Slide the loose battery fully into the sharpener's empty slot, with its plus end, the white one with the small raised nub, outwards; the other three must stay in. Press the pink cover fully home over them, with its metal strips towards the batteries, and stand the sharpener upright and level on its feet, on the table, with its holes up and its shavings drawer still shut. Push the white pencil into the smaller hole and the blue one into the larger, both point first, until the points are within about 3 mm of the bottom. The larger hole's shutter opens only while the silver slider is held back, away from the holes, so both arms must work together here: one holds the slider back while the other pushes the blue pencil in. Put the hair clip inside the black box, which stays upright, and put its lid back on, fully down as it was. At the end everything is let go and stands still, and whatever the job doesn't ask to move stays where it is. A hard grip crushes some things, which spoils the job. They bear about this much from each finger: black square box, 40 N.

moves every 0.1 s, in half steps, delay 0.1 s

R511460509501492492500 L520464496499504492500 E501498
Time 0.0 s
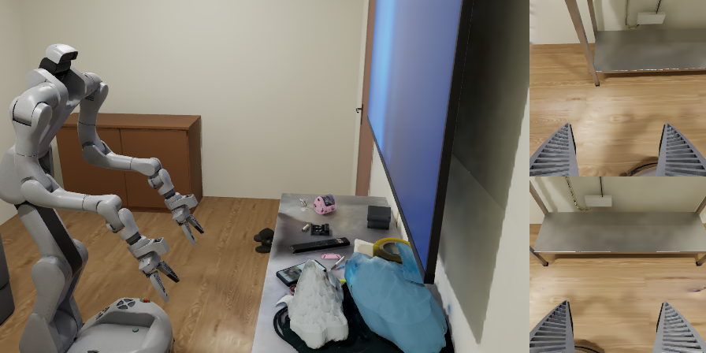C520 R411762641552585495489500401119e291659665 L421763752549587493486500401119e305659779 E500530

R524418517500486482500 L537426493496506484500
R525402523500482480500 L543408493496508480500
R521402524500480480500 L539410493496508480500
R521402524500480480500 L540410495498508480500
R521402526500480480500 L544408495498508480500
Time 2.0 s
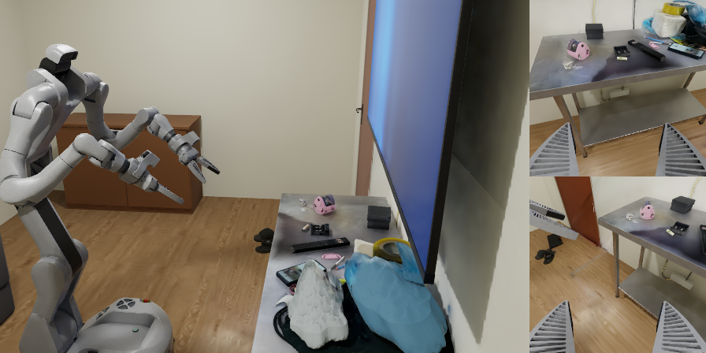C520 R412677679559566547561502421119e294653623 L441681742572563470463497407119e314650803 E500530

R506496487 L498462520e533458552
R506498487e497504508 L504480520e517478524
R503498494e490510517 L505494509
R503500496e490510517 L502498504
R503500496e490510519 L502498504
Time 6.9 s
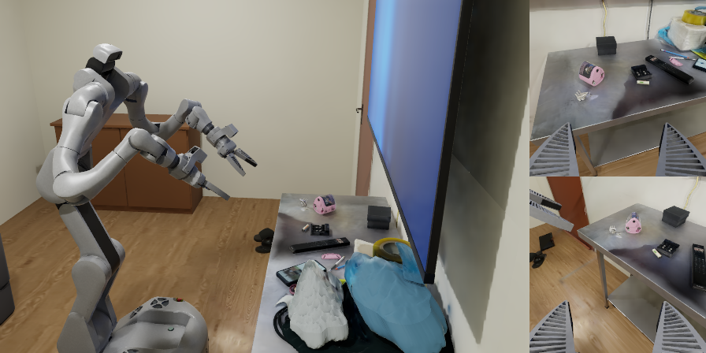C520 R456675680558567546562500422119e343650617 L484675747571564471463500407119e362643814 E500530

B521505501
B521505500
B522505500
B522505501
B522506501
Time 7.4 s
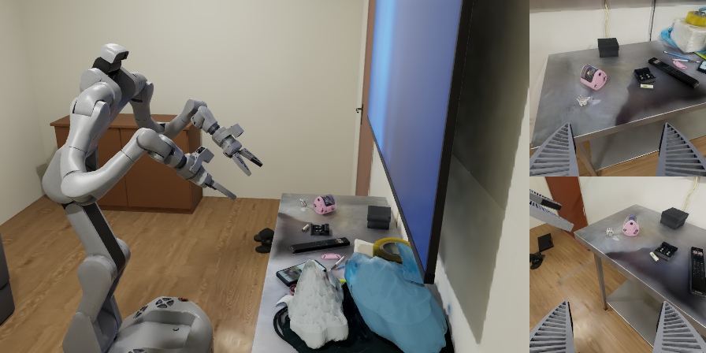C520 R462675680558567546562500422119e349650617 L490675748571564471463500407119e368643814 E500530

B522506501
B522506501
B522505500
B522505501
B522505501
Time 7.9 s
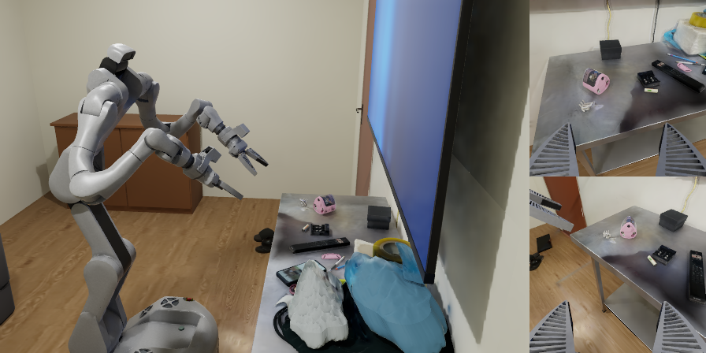C520 R468675681558567546562500422119e355650618 L497675748571564471463500407119e375643815 E500530

B522505500
B522505500
B522505501
B522505501
B522505501
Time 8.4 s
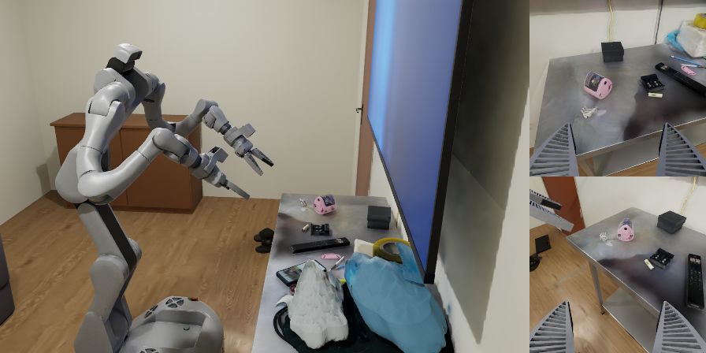C520 R475675681558567546562500422119e362650618 L503675749571564471463500407119e381643815 E500530

B521505501
B521505500
B521505500
B522506501
B522506501
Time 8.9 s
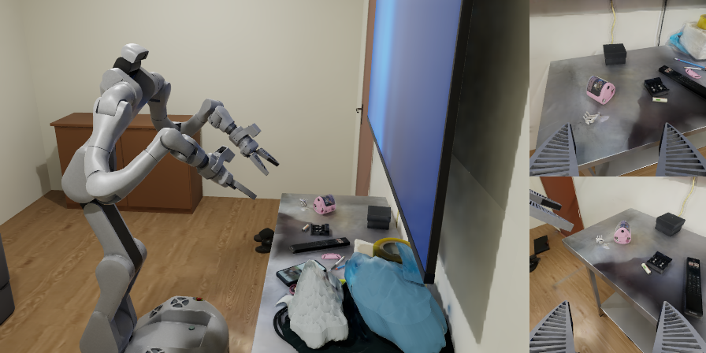C520 R481675682558567546562500422119e368650619 L509675749571564471463500407119e387643816 E500530

B522506501
B522505501
B522505500
B522505500
B522505501
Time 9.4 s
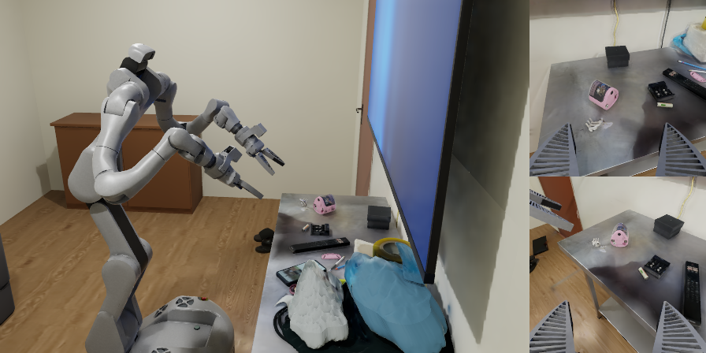C520 R488675682558567546563500422119e375650619 L516675750571564472463500407119e394643816 E500530

B522505501
B522505500
B521505501
B521505501
B521505501
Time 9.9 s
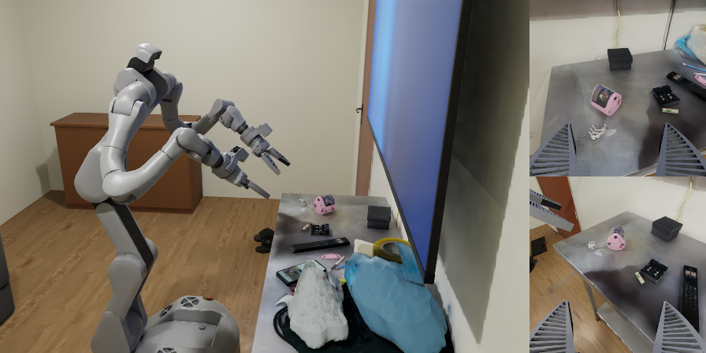C520 R494675683558567546563500422119e381650620 L522675750571564472463500407119e400643817 E500530

B522505500
B522505501
B522505501
B522506501
B522506500
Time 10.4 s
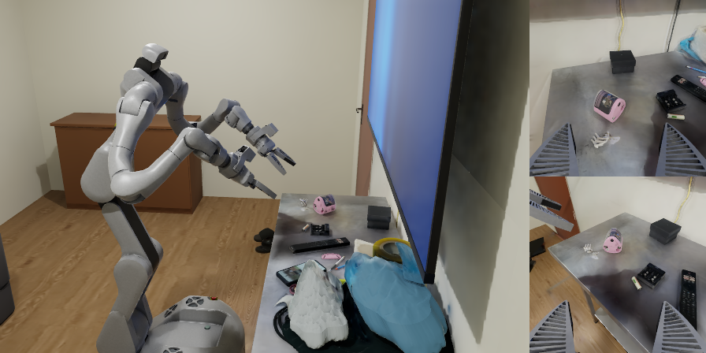C520 R500675683558567547563500422119e388650620 L528675751571564472463500407119e406643817 E500530

B522506500
B522505501
B522505501
B521505501
B521505501
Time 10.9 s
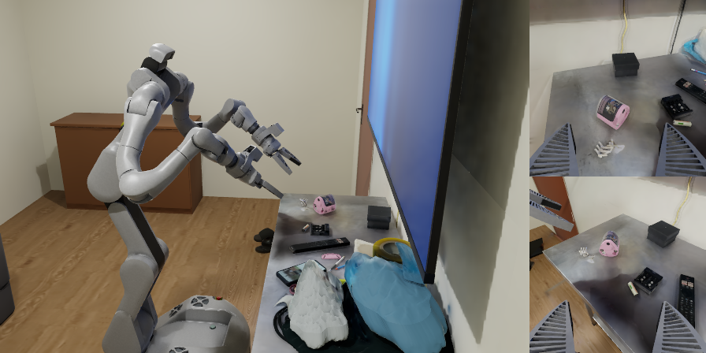C520 R507675684558567547563500422119e394650620 L535675751571564472463500407119e413643818 E500530

B521505500
B522505500
B522505501
B522505501
B522505501
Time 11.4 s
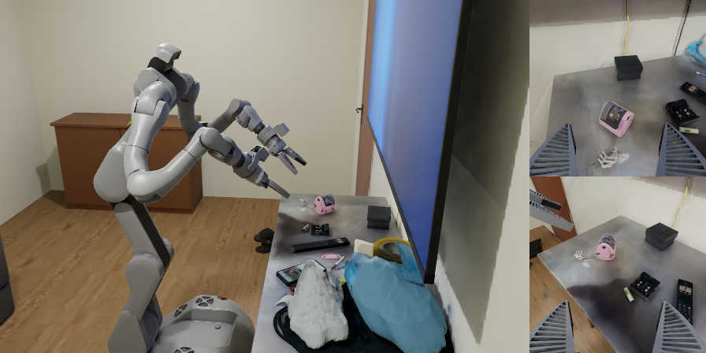C520 R513675685558567547563500422119e400650621 L541675752571564472463500407119e419643818 E500530

B522505500
B522505500
B522505501
B522505501
B522506501
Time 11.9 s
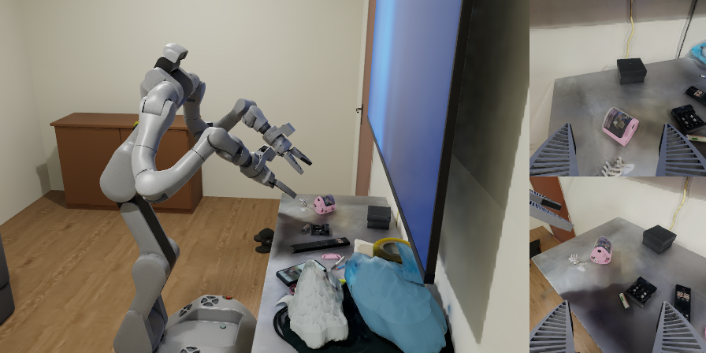C520 R519675685558567547563500422119e407650621 L547675752572564472463500407119e425643818 E500530

B521506501
B521506500
B521505500
B522505501
B522505501
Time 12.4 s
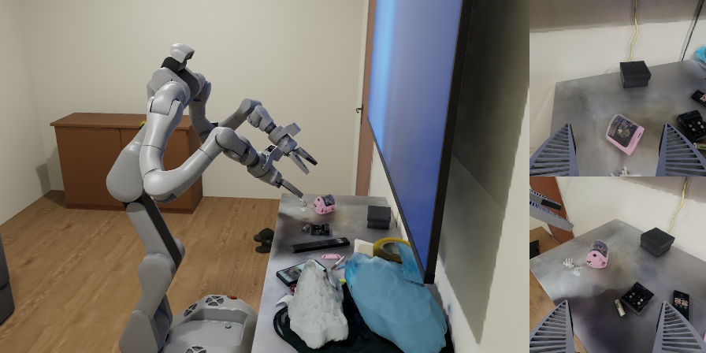C520 R526675686558567547563500422119e413650622 L553675753572564472464500407119e431643819 E500530

B522505501
B522505500
B522505500
B522505501
B522505501
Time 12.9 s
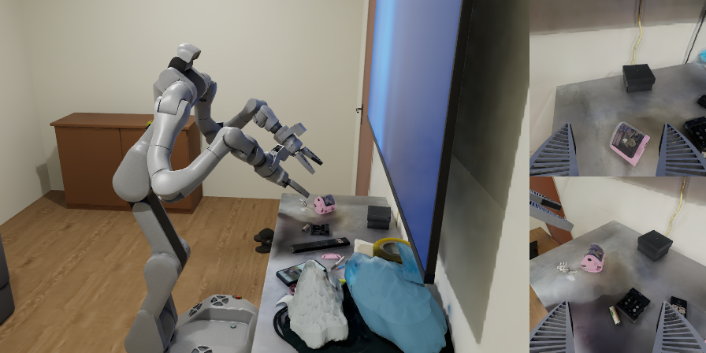C520 R532675686557567547563500422119e420650622 L560675754572564472464500407119e438643819 E500530

B522505501
B522505501
B522505500
B522505500
B521506501
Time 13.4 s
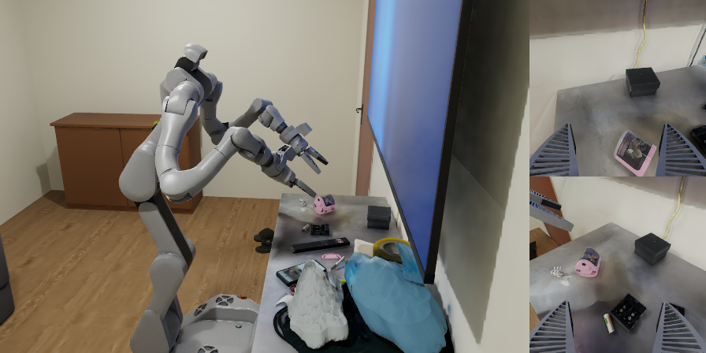C520 R539675687557567547563500422119e426650623 L566675754572564472464500407119e444643820 E500530

B521506501
B521506501
B517504500
B512503500
B507502500
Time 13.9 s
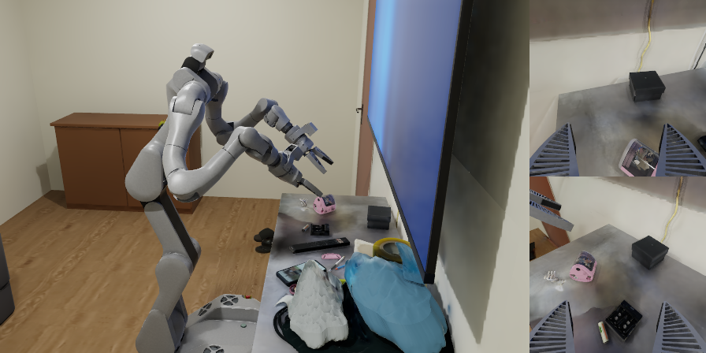C520 R545675687557567547563500422119e432650623 L572675755572564472464500407119e450643820 E500530

hold
hold
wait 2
L504502498498498502500e504500498
L518510496496496502500e513504493
L535518490492494503500e526510483
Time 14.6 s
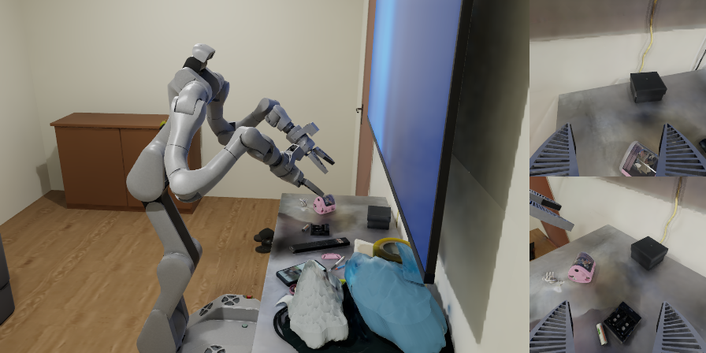C520 R546675687557567547563500422119e433650623 L574675755571564472465499406119e452643820 E500530

L552524480487492505500e539514474
L567532471485490508500e556516464
L580536461485490510500e572514456
L587540448485490510500e581510449
L592542436487490511500e588504442
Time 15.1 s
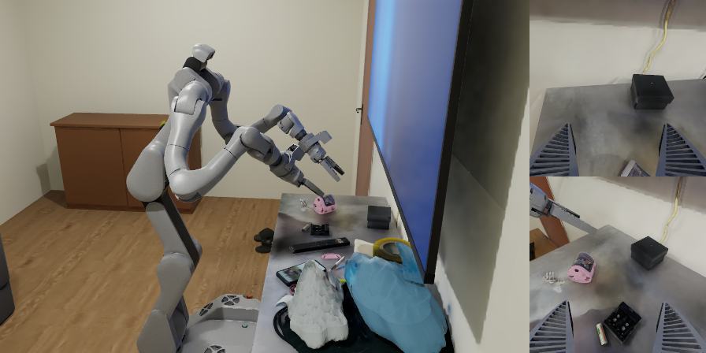C520 R546675687557567547563500422119e433650623 L587685748568567471472487405119e464646812 E500530

L588544422489492511500e596496437
L587538412493494511500e599486433
L580536405497496510500e601476431
L576528403501498510500e601466427
L569522410505498508500e595456428
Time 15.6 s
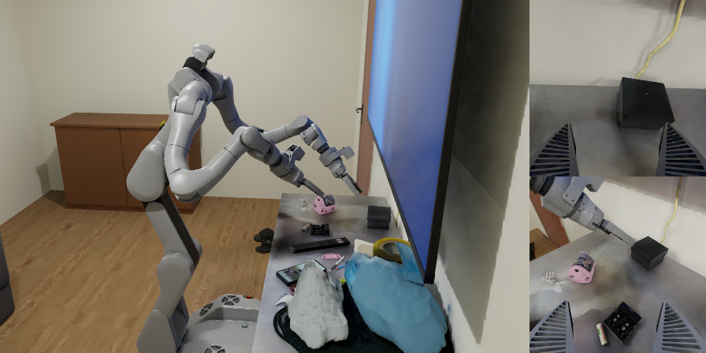C520 R546675687557567547563500422119e433650623 L606699728561573471478480404119e486644797 E500530

L564514417511500505500e589450430
L557508430514502502500e581444433
L552498442514502501500e570442438
L546492457516500498500e558442443
L539488470516500496500e547446451
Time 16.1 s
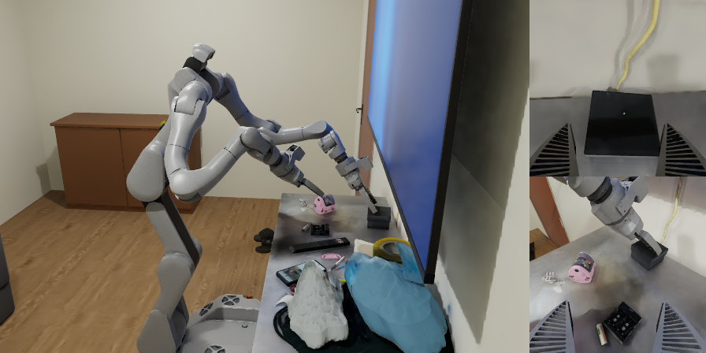C520 R546675687557567547563500422119e433650623 L618705711557579479478490403119e506632781 E500530

L534484480514500497500e538454460
L529486491512500497500e527464469
L519488492508500497500e516476480
L509492493e507490491
L504496496
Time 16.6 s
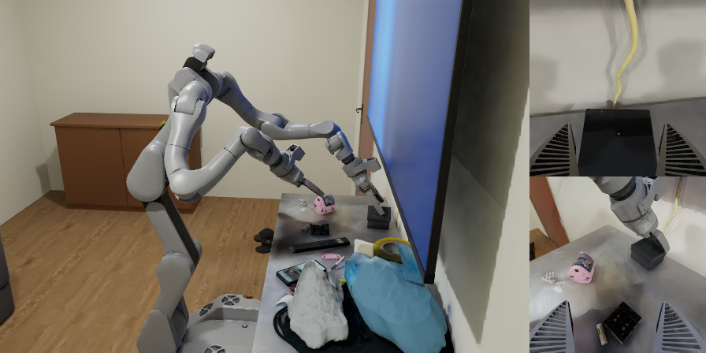C520 R546675687557567547563500422119e434650623 L624703708558580487478500402119e513623773 E500530

hold
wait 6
R500500504e498500500
R506500519502498498500e502502502
R512500541506496497500e511504507
R521496562510494495500e521506512
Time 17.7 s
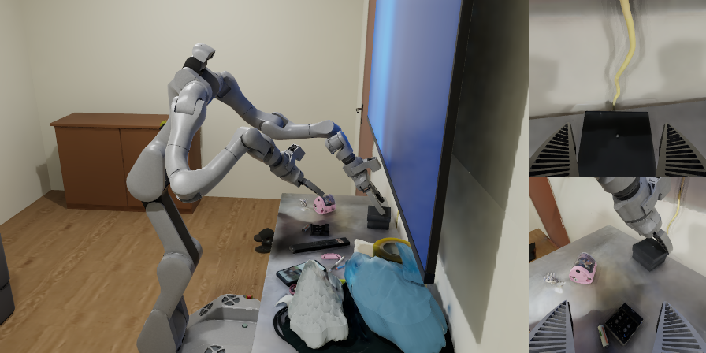C520 R546675690557567548564501423119e434650624 L624703708559580487478500402119e513623773 E500530

R527492580512492495500e532508515
R528490596512490495500e542508518
R532488607512490495500e549508521
R530488615513488495500e552506521
R525490622513488495500e552504521
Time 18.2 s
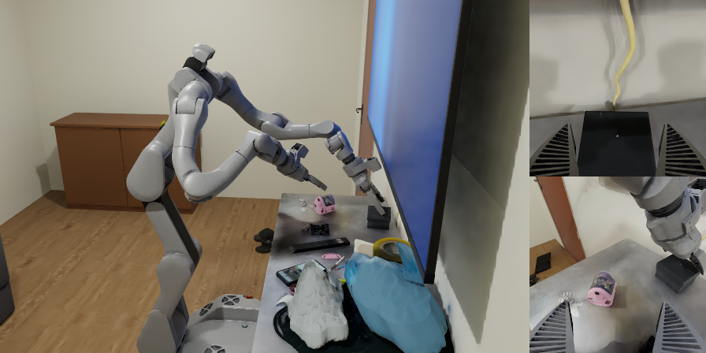C520 R551676712554561558570506429119e442651627 L624703708559580487478500402119e513623773 E500530

R519496625512490497500e554500520
R513502623510490497500e559498522
R508508616506492497500e558494520
R502516608504492500500e558492518
R498524597500492500500e558488516
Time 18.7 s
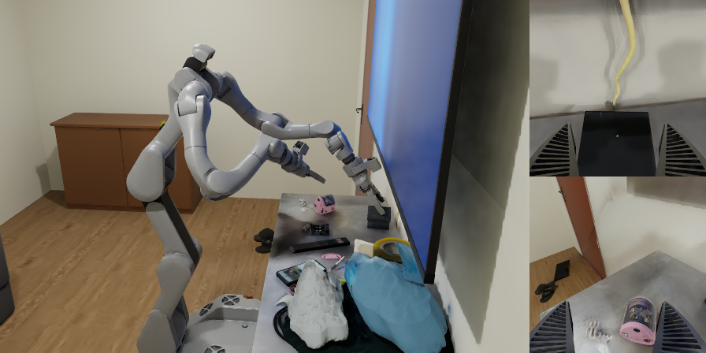C520 R551680743548556567576511436119e454651632 L624703708559580487478500402119e513623773 E500530

R495534583498494498500e556486512
R493544569494496499500e551482509
R493550549492498499500e549482507
R497552532490500497500e545480505
R498554520490502497500e541480504
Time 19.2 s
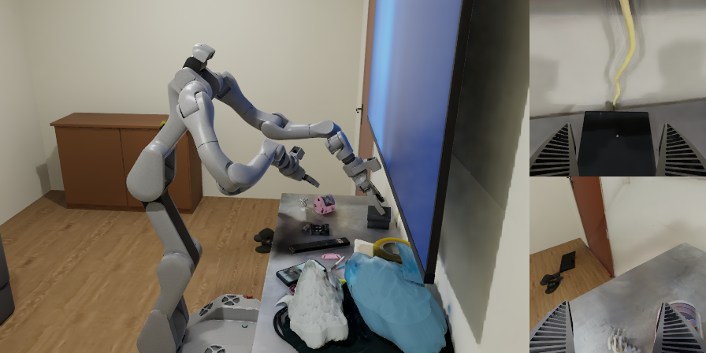C520 R547694760545561566579508439119e466648635 L624703708559580487478500402119e513623773 E500530

R501550508488502497500e536482502
R504544500490502497500e530482503
R506538495492502497500e524486499
R505528493494502499500e518488500
R506514497e512492501
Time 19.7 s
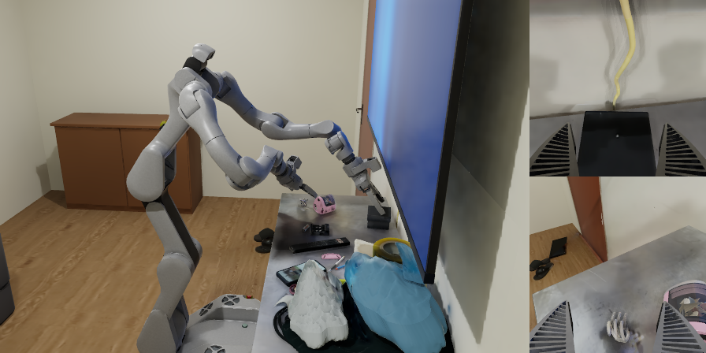C520 R546708760546566559578501438119e473644635 L624703708559580487478500402119e513623773 E500530

R502502502e506496501
hold
R496500502
R496500502
R496500504
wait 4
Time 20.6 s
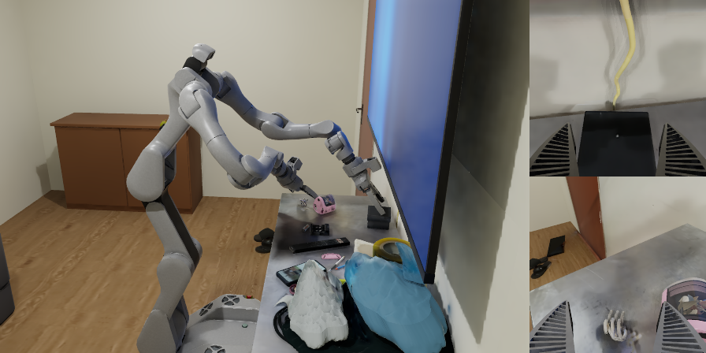C520 R546709760547567558578500437119e474643635 L624703708559580487478500402119e513623773 E500530

R498504500498500500477 L504508500
R498506500498500500477 L506514499500502500500
R498508498498498498490 L508516499
R500510496 L508512501
R500512498500500500478 L506506503
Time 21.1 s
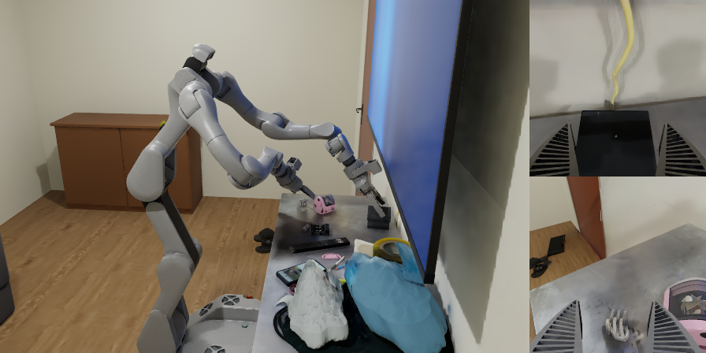C520 R546709761546567558578500438094e474643635 L625706707559580486477500403119e514622772 E500530

R502512498500500500478
R500510498500500500489
R498510498 L502502500
R498512500 L500504500
R498514498 L500506500
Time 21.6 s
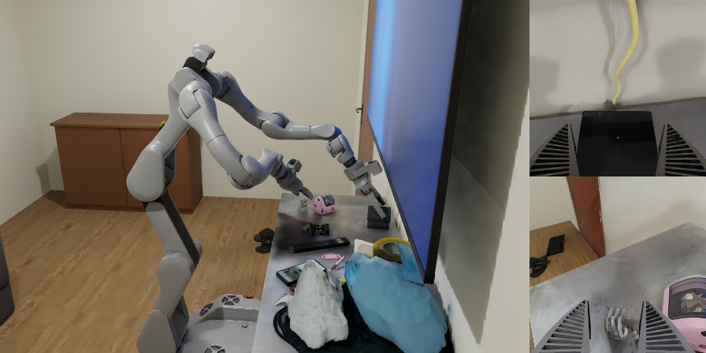C520 R546711760547567558578499437071e474644635 L625706708559580486477500403119e514621772 E500530

R498512500 L500506500
R498510500 L500508500
R498510500 L500508500
R498510500 L500506500
R498510500 L500504498
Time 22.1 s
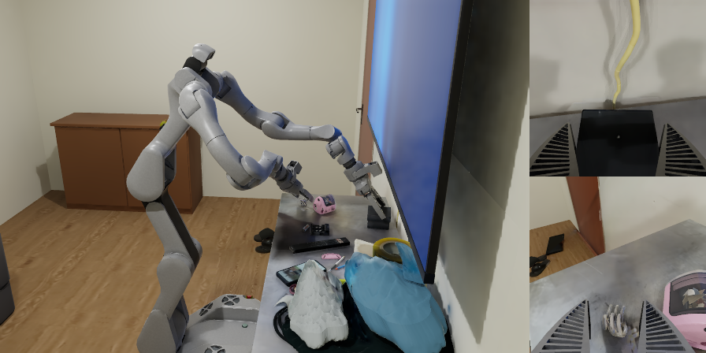C520 R546713760547567558578499437071e473644635 L626708708559580486478500403119e514621772 E500530

R498508500
R496508500 L500504498
R496508502 L500504500
R498508502 L500504500
R498508500 L500504500
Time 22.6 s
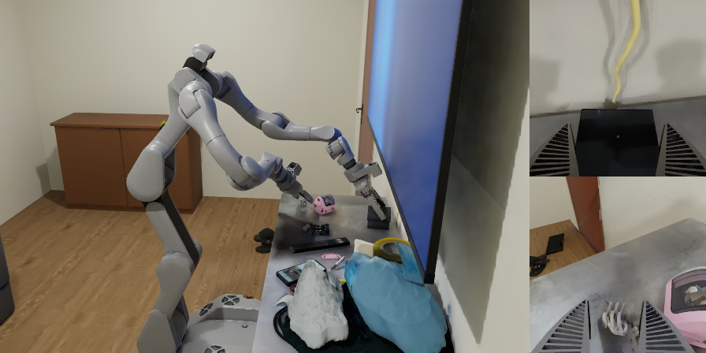C520 R546715760547567558578499437071e473644635 L626709708559580486477500403119e514621771 E500530

R498508500 L500506500
R498508500 L500506500
R498508500 L500504500
R496508500 L500504500
R496506500 L500502498
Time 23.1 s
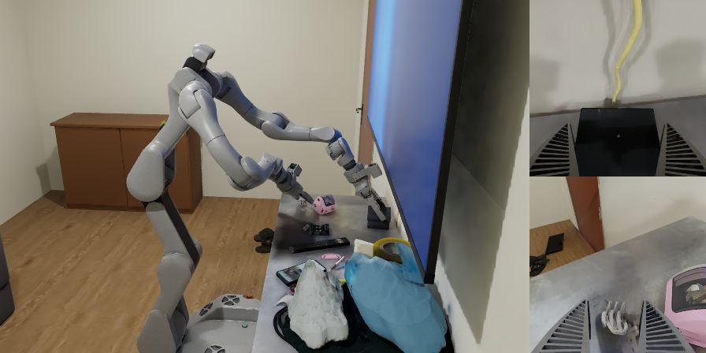C520 R546716760547567558578499437071e472644635 L626710708559580486478500403119e514621771 E500530

R498504500
hold
hold
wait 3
R500500500500500500495 L500500500500502500495
R500500500500500500495 L500500500500502500495
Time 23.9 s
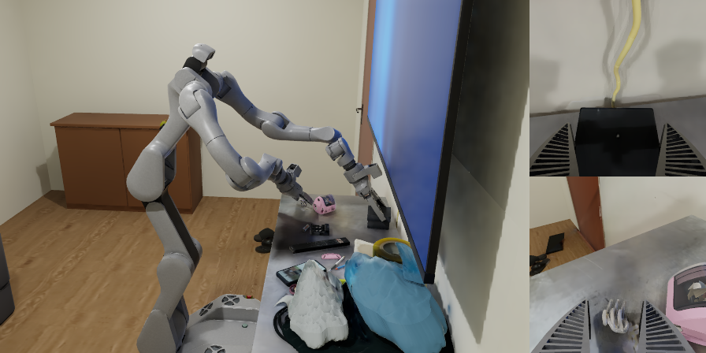C520 R546717760547567558578500438070e472645635 L625710707559580486477500403118e514621771 E500530

R500500500500500500491 L500500504500500500491
R500500500500500500491 L500500502500500500491
R500500500500500500491 L500500500500500500491
R500500500500500500491 L498500500500500500495
R500500500500500500491 L498502500500500500495
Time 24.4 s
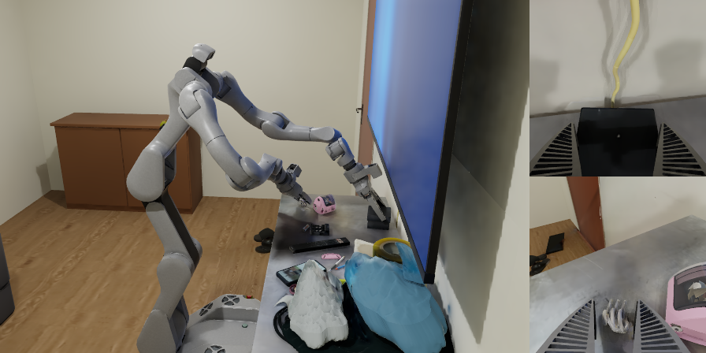C520 R546717760547567558578500438053e472645635 L626709707559580486477500403110e514621771 E500530

R500500500500500500491 L498502502500500500495
R500500500500500500491 L498504502500500500505
R500500500500500500491
R500500500500500500491
R500500500500500500491
